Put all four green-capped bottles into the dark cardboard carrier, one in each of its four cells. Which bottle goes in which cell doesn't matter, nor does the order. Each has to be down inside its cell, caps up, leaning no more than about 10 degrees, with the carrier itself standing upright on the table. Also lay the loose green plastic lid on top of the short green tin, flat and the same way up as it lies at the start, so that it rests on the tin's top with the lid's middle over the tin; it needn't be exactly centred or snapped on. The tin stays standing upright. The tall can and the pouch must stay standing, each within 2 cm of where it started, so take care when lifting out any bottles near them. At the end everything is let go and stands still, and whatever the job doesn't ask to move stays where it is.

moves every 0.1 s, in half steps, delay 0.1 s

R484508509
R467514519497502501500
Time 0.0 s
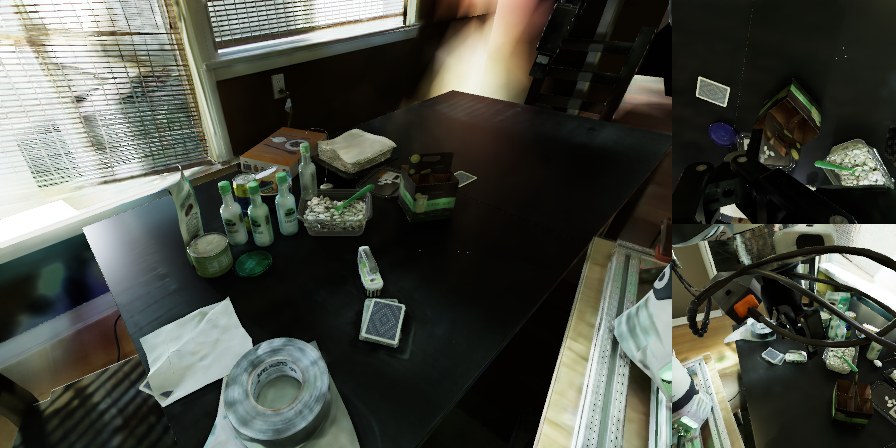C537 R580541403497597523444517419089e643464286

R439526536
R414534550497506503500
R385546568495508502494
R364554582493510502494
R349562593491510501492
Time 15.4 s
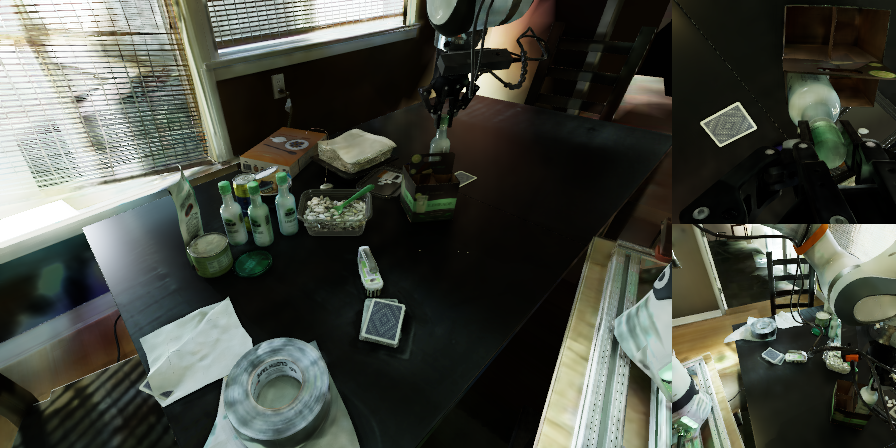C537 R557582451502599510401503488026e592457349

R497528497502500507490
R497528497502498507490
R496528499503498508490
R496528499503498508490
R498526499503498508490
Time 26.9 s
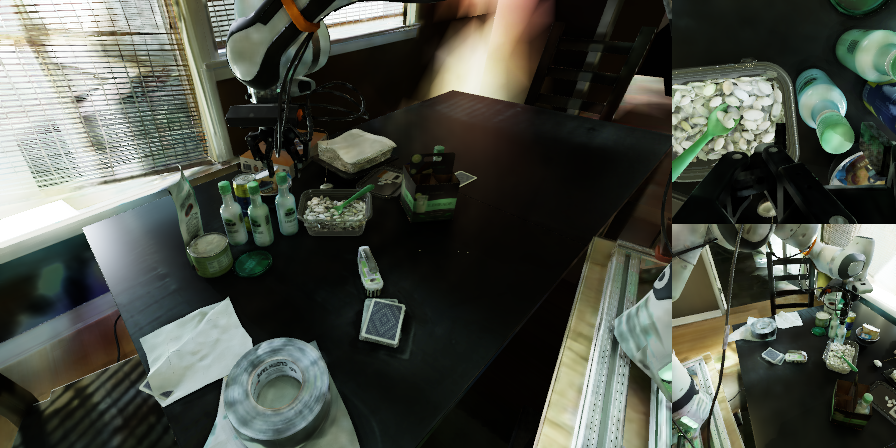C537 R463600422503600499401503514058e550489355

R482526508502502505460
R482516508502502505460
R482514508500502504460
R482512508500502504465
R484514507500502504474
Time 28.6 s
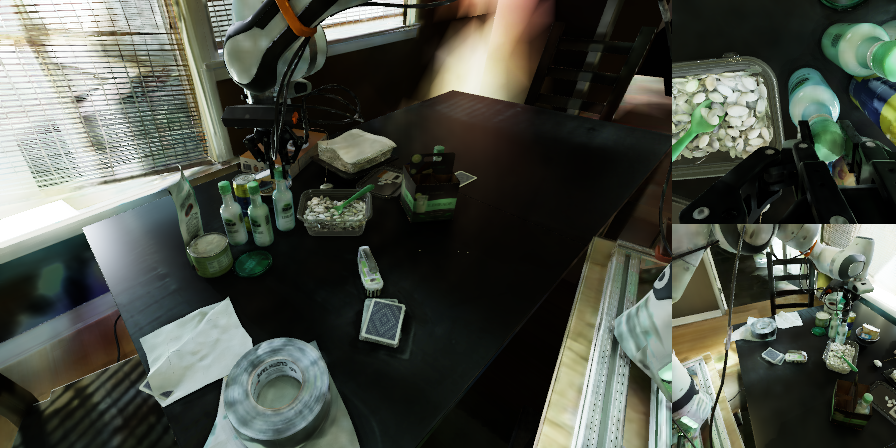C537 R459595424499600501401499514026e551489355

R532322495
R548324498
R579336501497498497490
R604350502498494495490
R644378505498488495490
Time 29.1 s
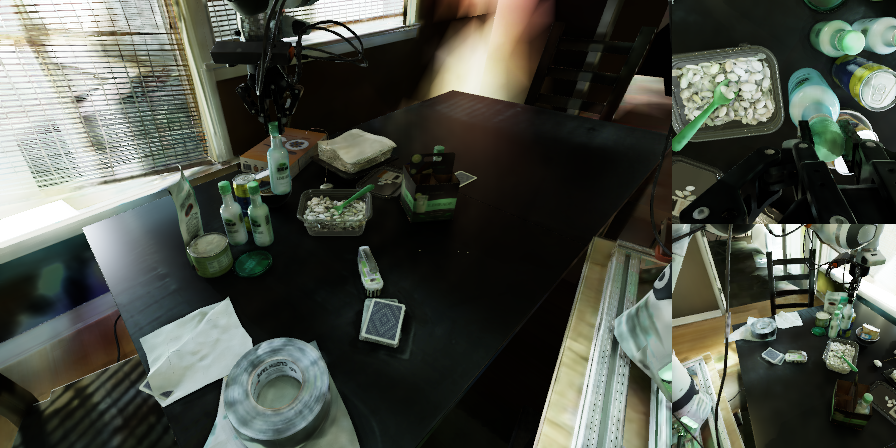C537 R463567426498600500401498515026e558478352

R675402503498484495490
R700434499498480495490
R713456494498480495490
R714472492499480497490
R710480491500480500490
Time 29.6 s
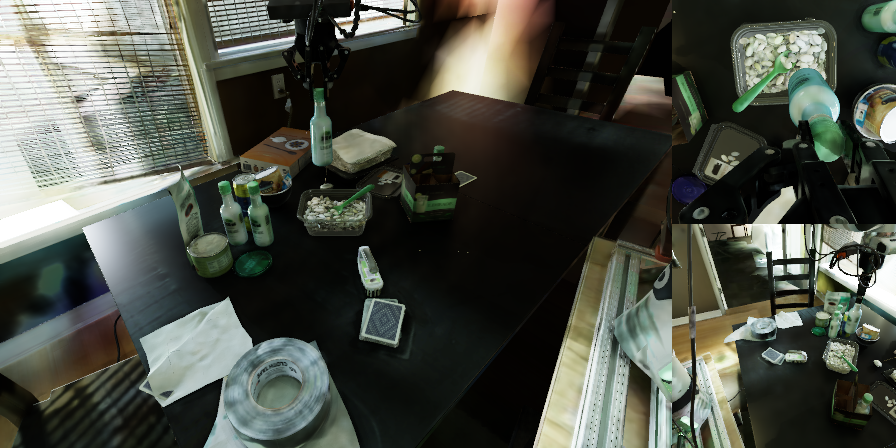C537 R492557432501600499400501508026e574465348

R706482489501480503490
R705480488501480503490
R700480489501478503490
R698478490501478503490
R685480489502480505490
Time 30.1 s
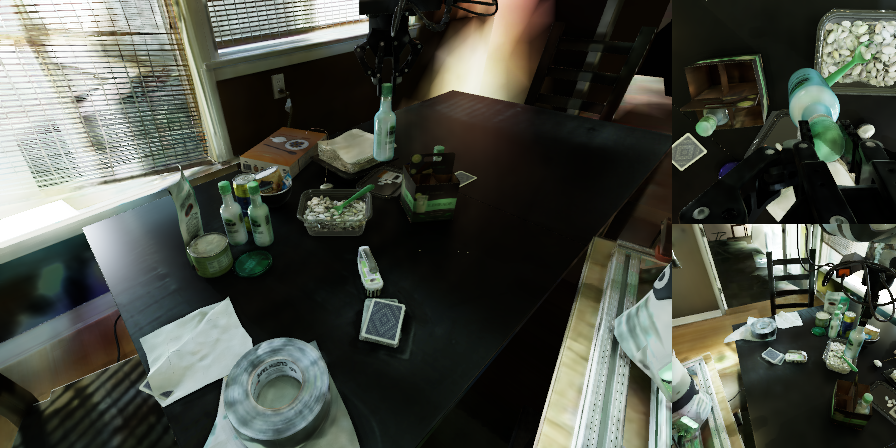C537 R527557436502600499400502499026e591455342

R674482489502480505490
R649490488502482505490
R625498487503484503490
R594502485503486503490
R568502486503488503490
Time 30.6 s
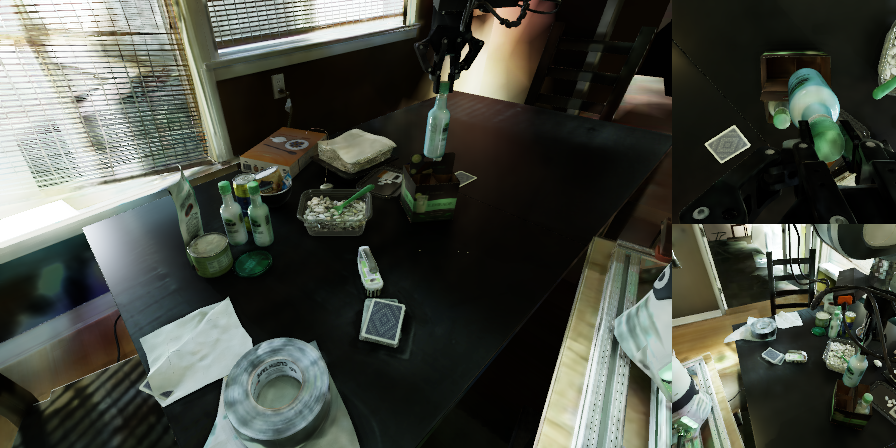C537 R552558438501600499400501493026e602452337

R543496485503490503490
R527490487503492503490
R518484488504492501490
R513482488504492501490
R513482488502492501490
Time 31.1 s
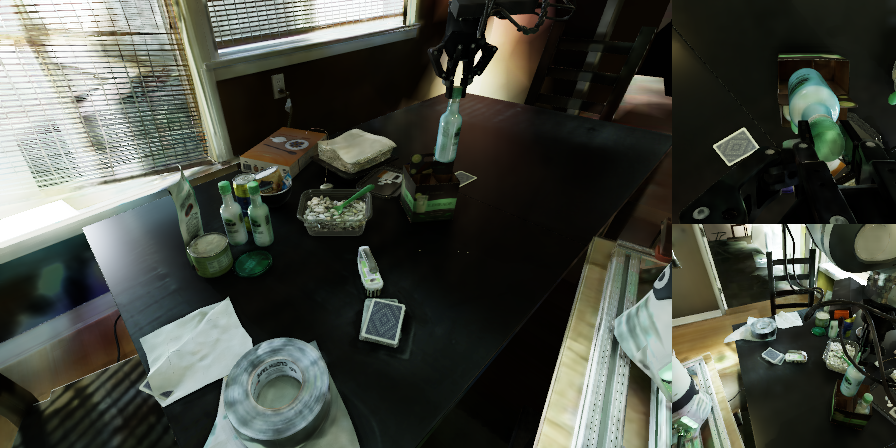C537 R558560437501600499400501491026e604451335

R513482488501494503490
R511484489
R510488491
R507494494
R503498497
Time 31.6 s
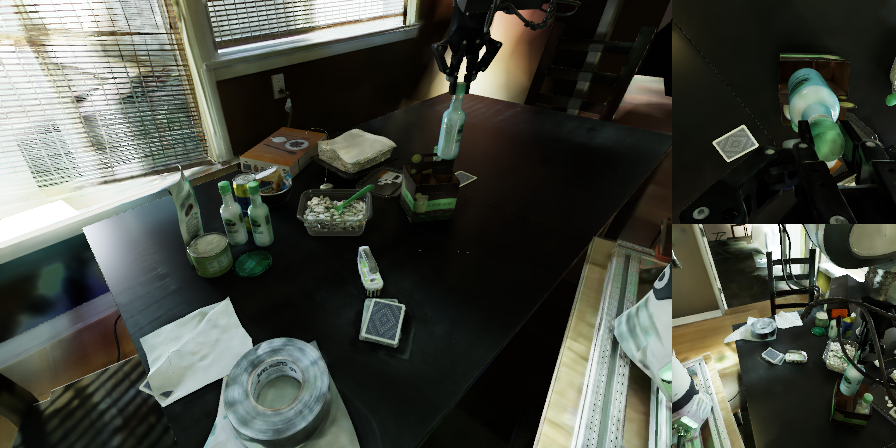C537 R559558436500600500401500488026e606451334

hold
hold
hold
hold
hold
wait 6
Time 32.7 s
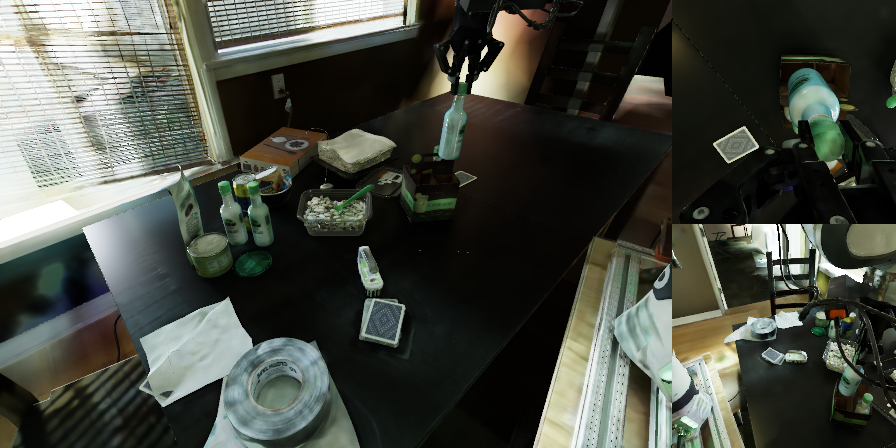C537 R560558435500600499401500488026e607450333

R499498504
hold
hold
hold
R500506500
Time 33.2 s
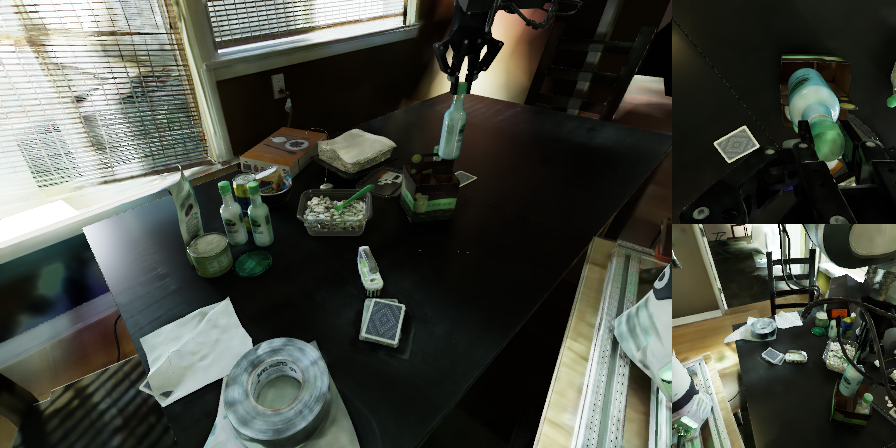C537 R559558436500600499401500488026e606451333

R499512502500504500490
R499516502
R499520504502506501490
R498522506502508501490
R495520507504508501490
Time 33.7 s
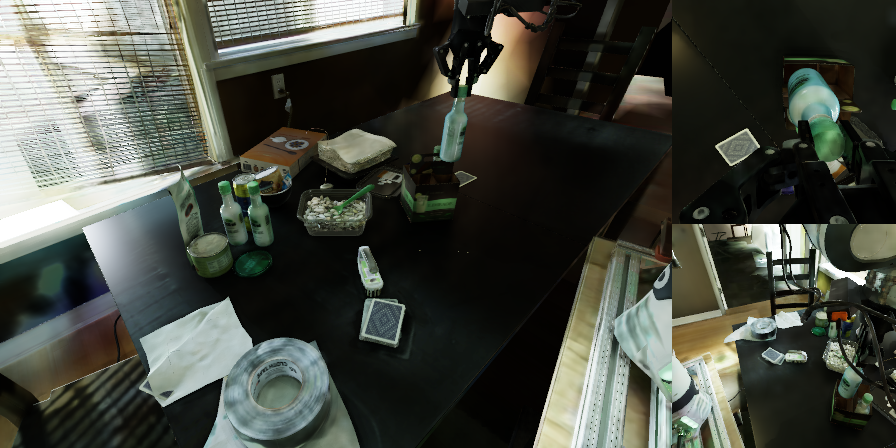C537 R560560436501600498401501489026e605451335

R494520510504508501490
R491520512505506504490
R491522512505506504490
R491524512505506504490
R491524512505506504490
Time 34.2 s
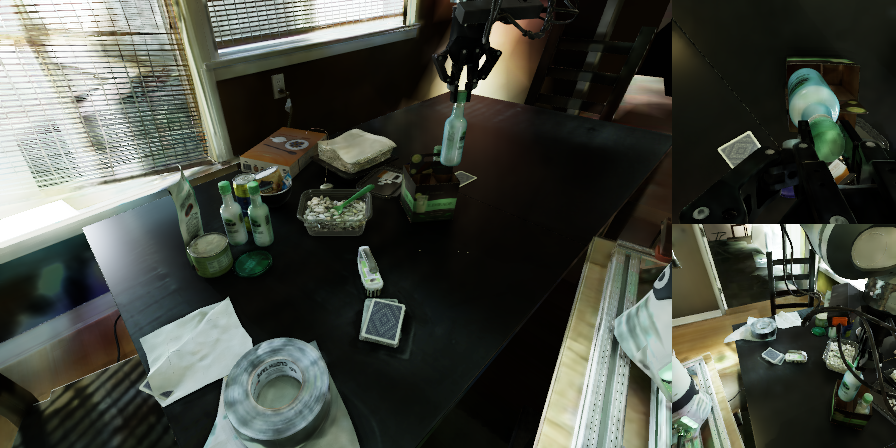C537 R560563437502600498401502490026e604451336

R492524510504506506490
R490526509504506506490
R491520507504506506490
R490520505504504506490
R490522503504504506490
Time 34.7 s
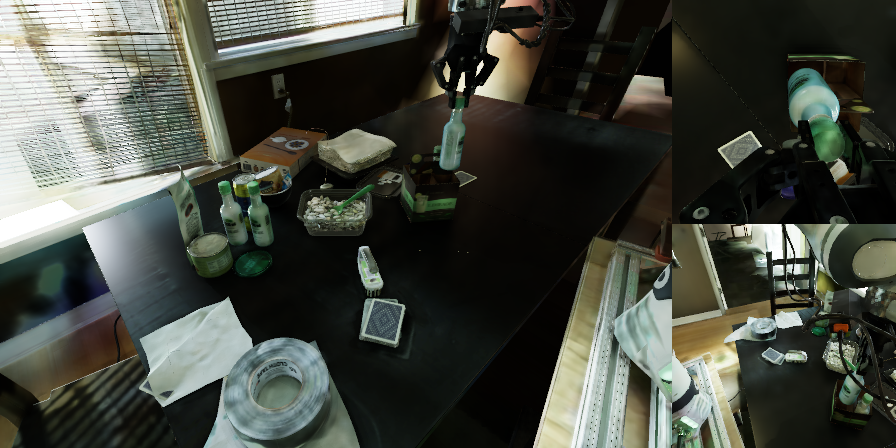C537 R560566438503600498401503490026e602452338

R490524503503504508490
R491526501503504508490
R492528499503504508490
R492528499504504506490
R494528500504502506490
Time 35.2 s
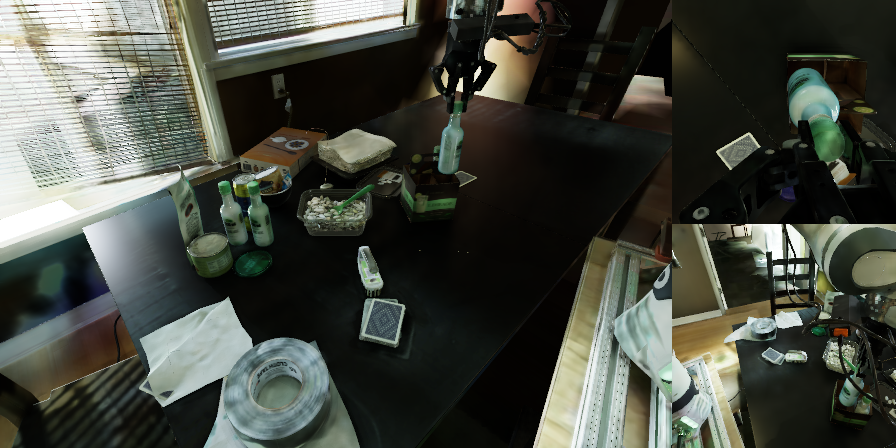C537 R560569438503600498400503491026e600452340

R494528500503502508490
R492528499503502508490
R493528497503502508490
R494528498503502508490
R494528498503502508490
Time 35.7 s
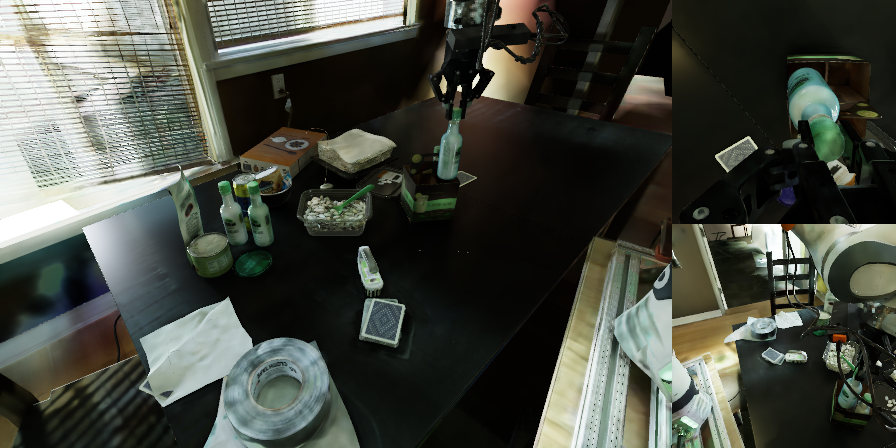C537 R560573438503600498400503492026e599453341

R494528498503500508490
R494528498504500506490
R496526499504500506490
R496526499504500506490
R494526498503500508490
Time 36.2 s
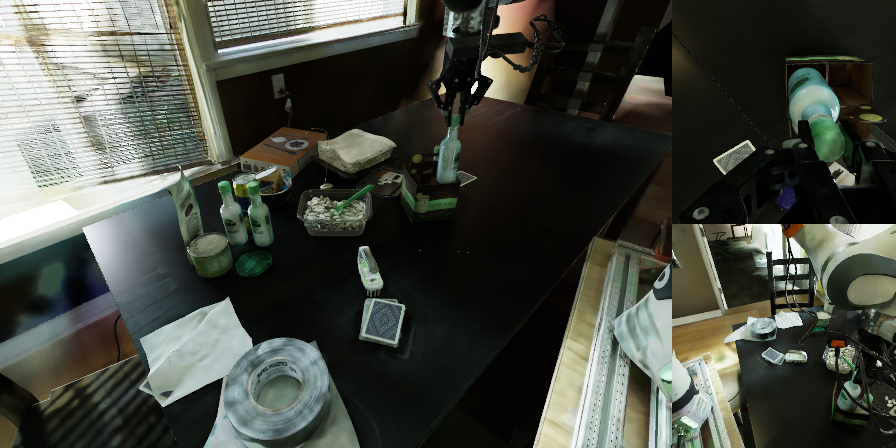C537 R560576438504600498400503492026e598454342

R494526498505500509490
R494528498505500509490
R497528497503500508490
R497528497503500508490
R497528497504502506490
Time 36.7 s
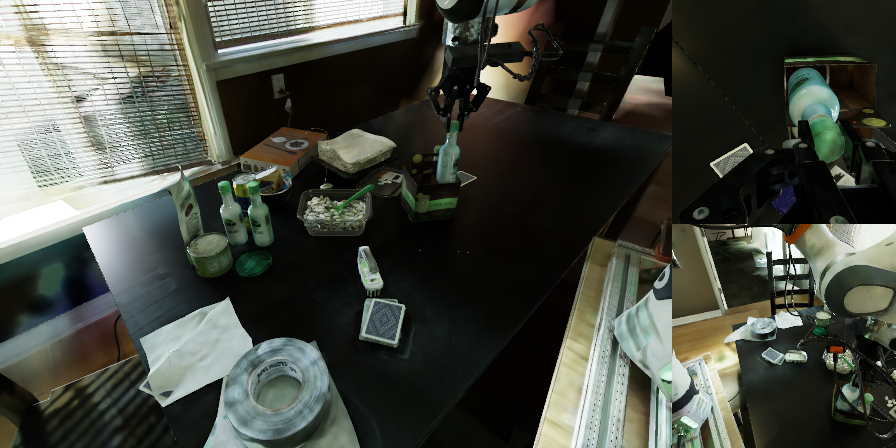C537 R560580438503600498400503492026e596454344

R496526499504502506490
R497526497504502506490
R497526497503502508490
R497528497505500509490
R497528497505500509490
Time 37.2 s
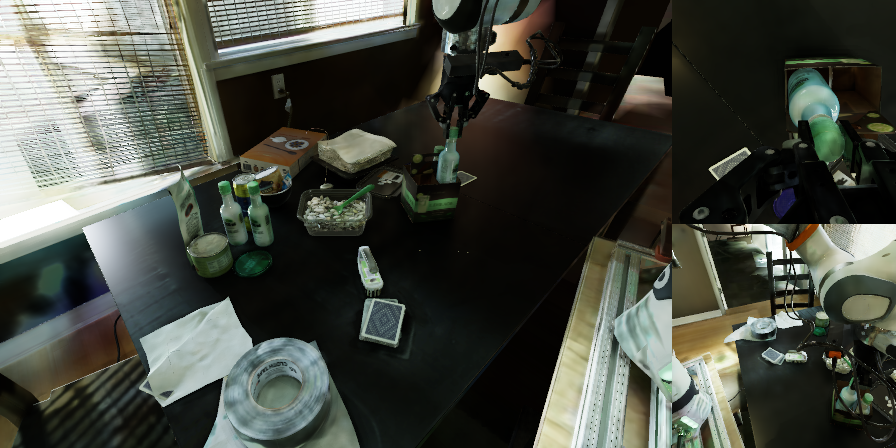C537 R560584438503600498400503492026e595455345

R497528497504500506490
R497526497504502506490
R497522497504502506490
R495522496503500508490
R495524496503500508490
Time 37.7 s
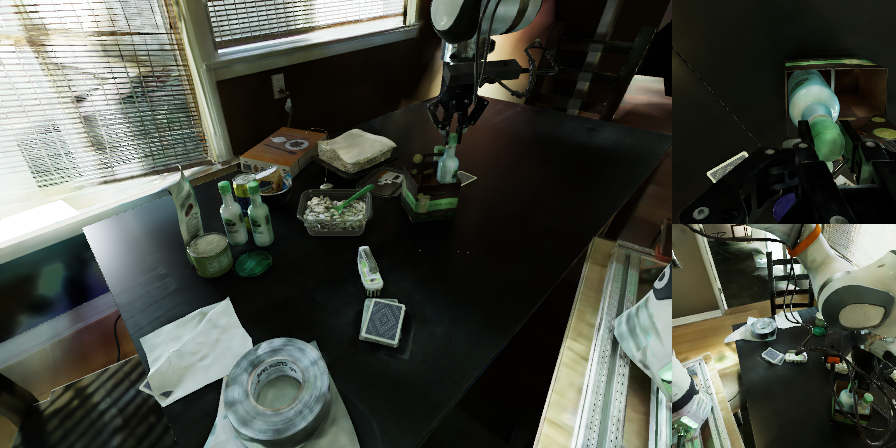C537 R560587438504600498400503492026e593456347

R495524496503500508490
R495526496504502506490
R495528496504502506490
R495528496506502507490
R495528496505500509490
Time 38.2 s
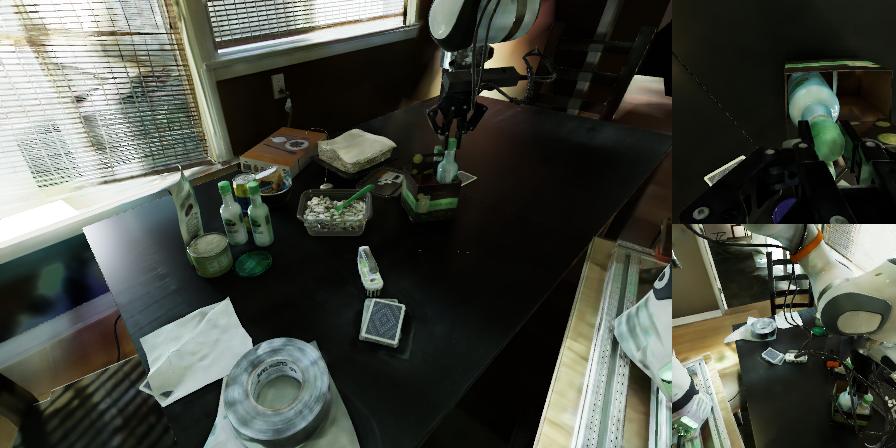C537 R560591438504600498400503492025e592457349

R495526496503500508490
R495526496503500508490
R495526496504502506490
R495526496504502506490
R495526496504502506490
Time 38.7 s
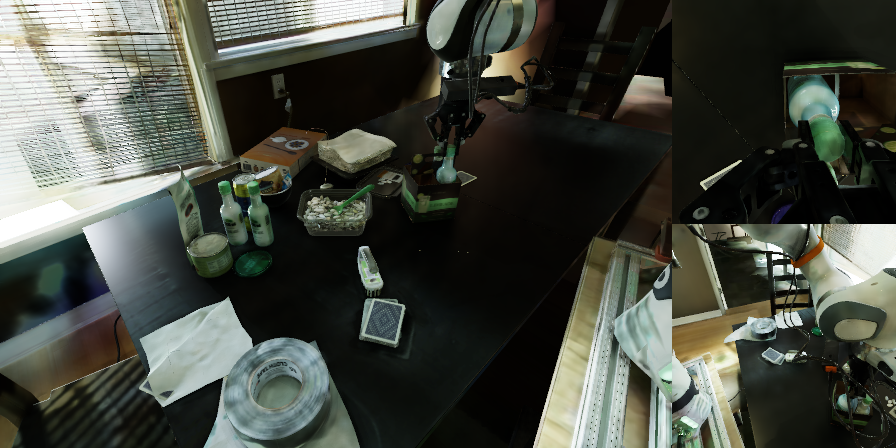C537 R560595438503600498400503492025e590458350

R497520497503502508490
R497520497503502508490
R497520497503500508490
R499522497503500508490
R499524497504500506490
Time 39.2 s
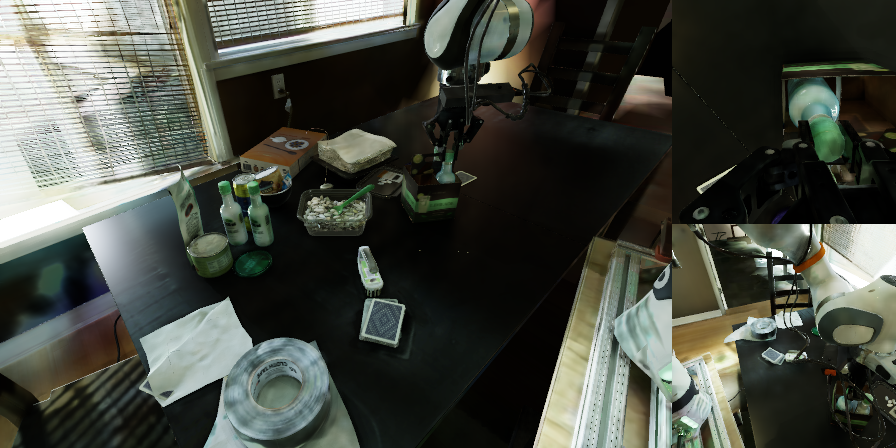C537 R560597438503600498400503492025e588459352

R499526497504502506490
R499526497504502506490
R499526497503502508490
R499526497503502508490
R499530497503502508490
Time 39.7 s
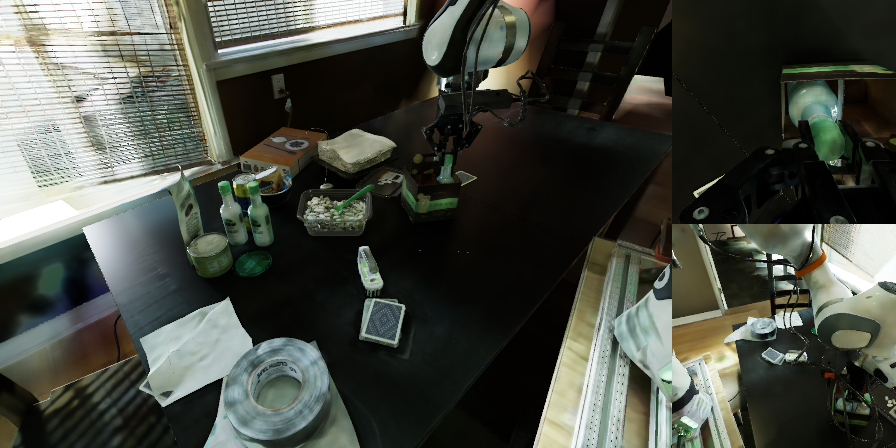C537 R560600438503600498400503492025e587460353

R500500500500500500490
hold
hold
hold
hold
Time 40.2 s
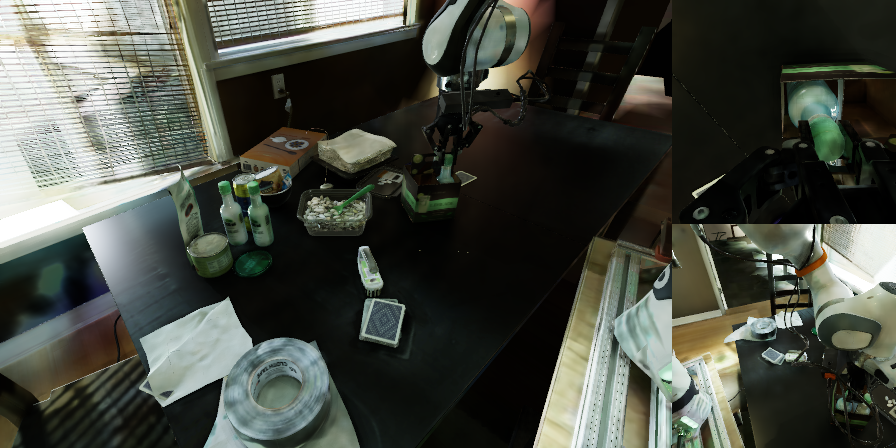C537 R560600438503600497400503491025e587460353

hold
R500500500500502500519
R500500500500502500519
R500500500499502502519
R503502499500502500511
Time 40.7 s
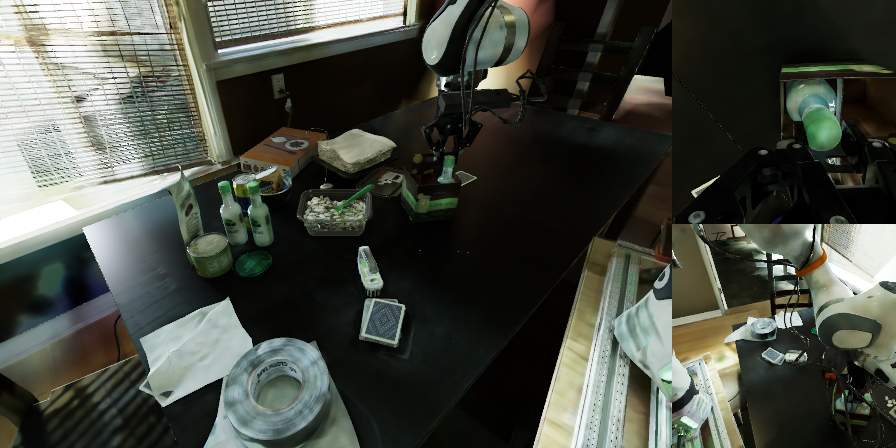C537 R559600439503600498400503491042e587460353

R504504495
R504504495
R502504494
R502504494
R502502494
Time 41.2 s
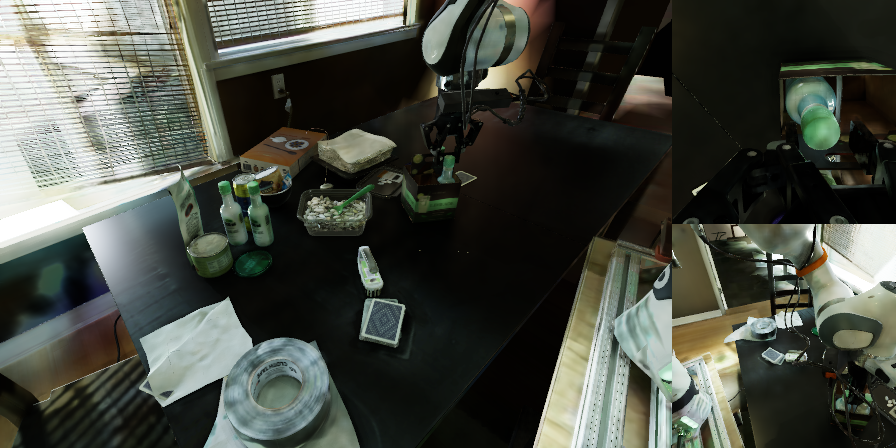C537 R559600439503600498400503492044e587460353

R502502494
R501502496
hold
R498478499
R496454499
R481426495
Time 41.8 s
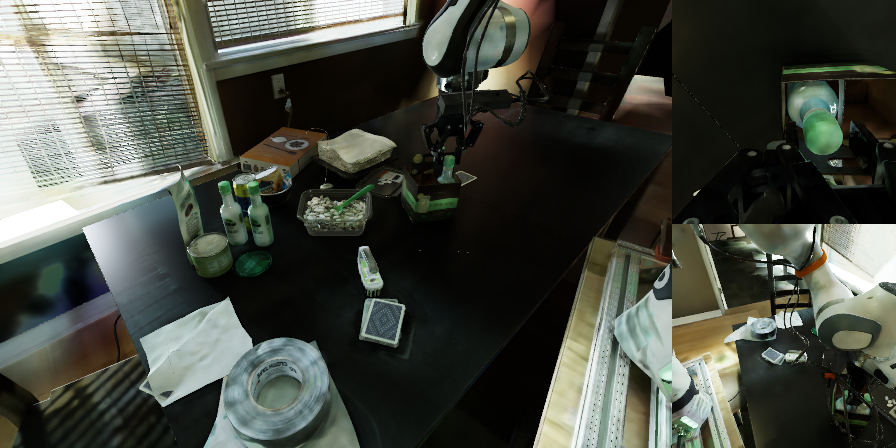C537 R560600438504600498400504492044e588460352

R463402490
R426402481500492504500
R396412474500484504500
R361442465499480502500
R341468461499478502500
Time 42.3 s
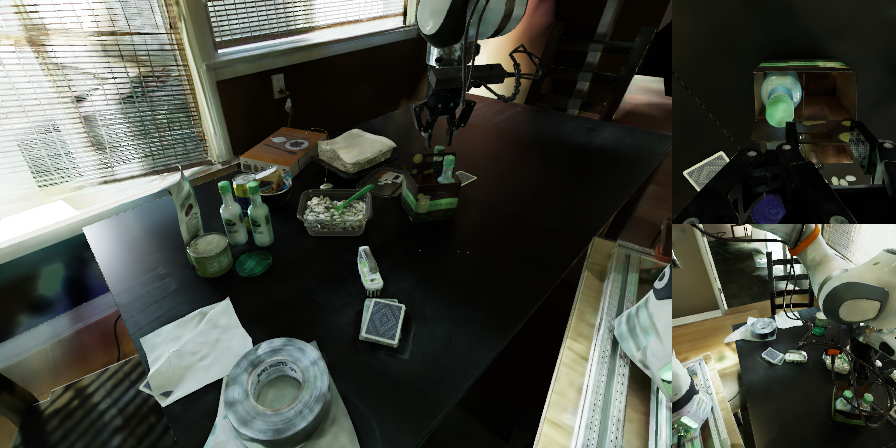C537 R547586435502600499401502486044e590457347

R328486462500478500505
R326496466500478500505
R324504471498478499506
R325506476498478499500
R322506477498478499500
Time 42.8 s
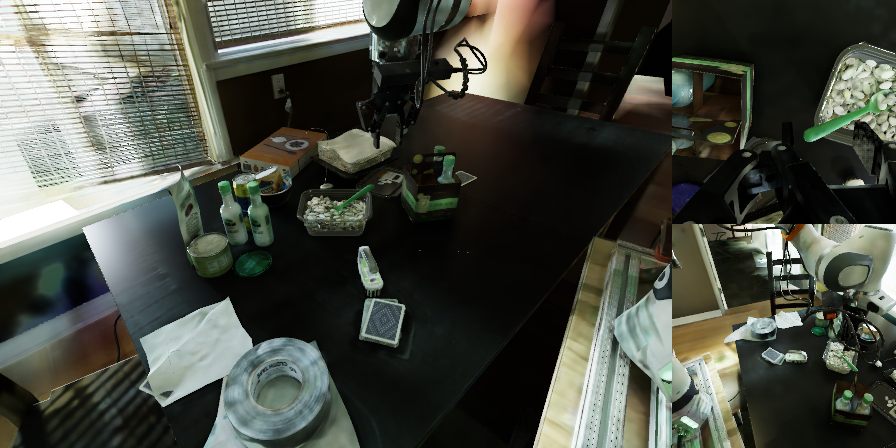C537 R515583426501600500404501471051e581460346

R318506477498478499500
R316506477498478499500
R314508476498478499500
R314508476498478499506
R314510476499476497506
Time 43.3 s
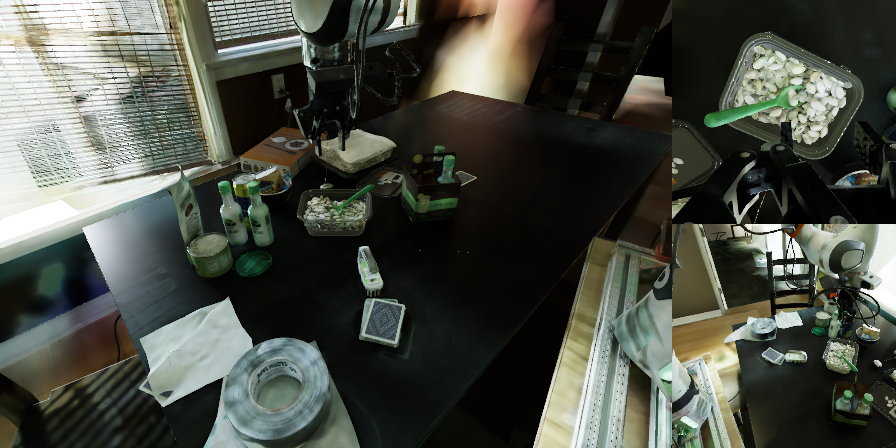C537 R483583419500600500409500458052e568469349

R321516479501478498506
R329522482501478498500
R351532486501482498500
R371540490501484498500
R401538495501488498500
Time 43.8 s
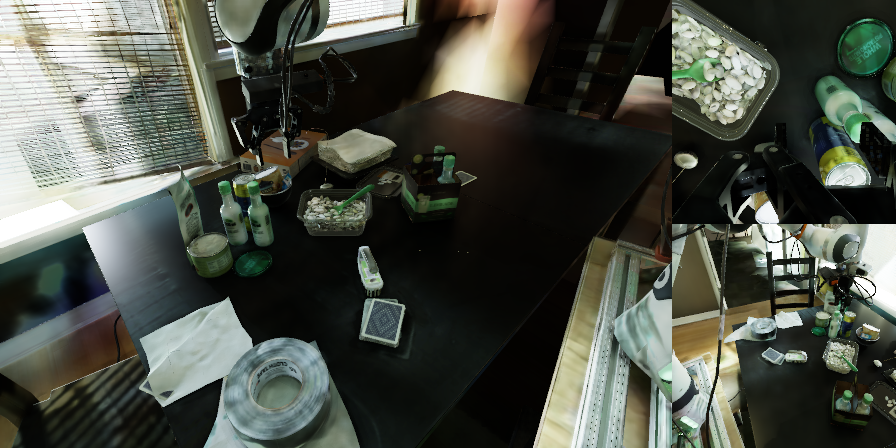C537 R456585414499600500415499447058e554482352

R422534497501490498500
R447522498501494498500
R464512499
R475504497
R483502495
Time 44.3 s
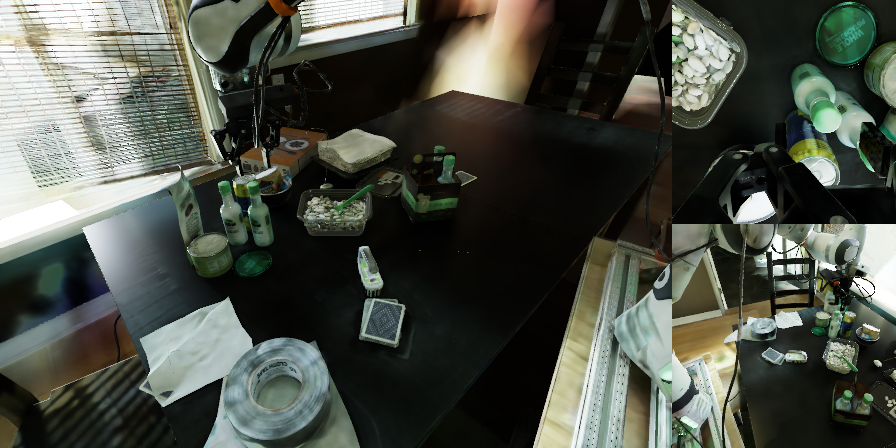C537 R448589414499600500417500445058e548491354

R485502494
R488502493
R490504494
R493504495
R496504499
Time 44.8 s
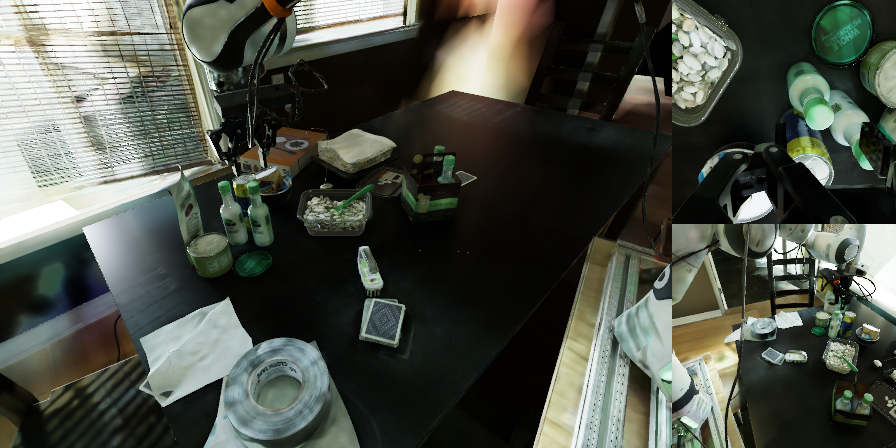C537 R446589413500600500417500444058e547493354

hold
R503498503
R503498503
R504498501
hold
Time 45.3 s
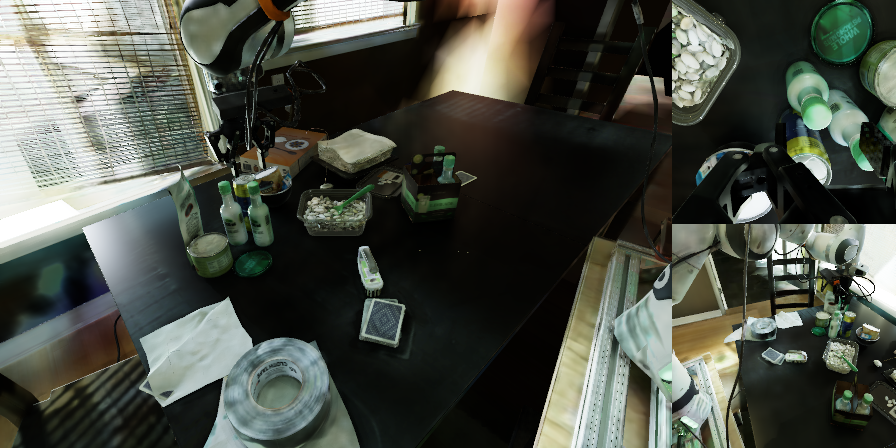C537 R446590413500600500417500444058e546494354

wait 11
R501514498
R499530497
R498544499
R494552500
R488554502
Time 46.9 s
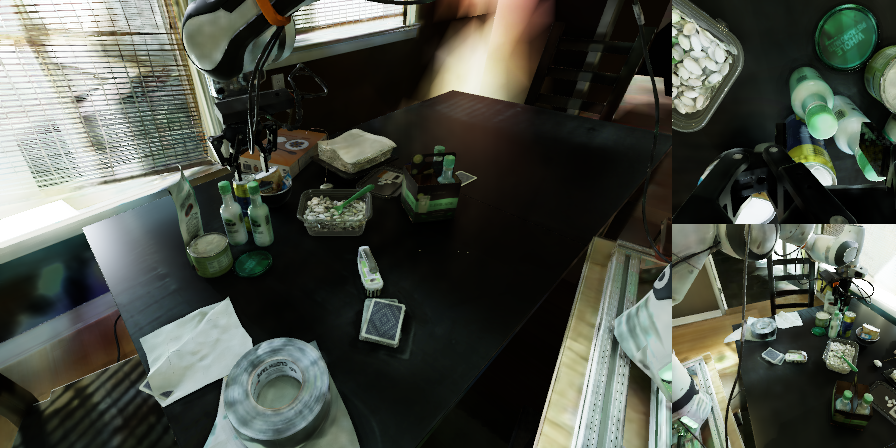C537 R448594413502600499417502444058e546495354

R485554505
R484548507502500505500
R483544506502500507500
R483530506502500507460
R483520506502500507460
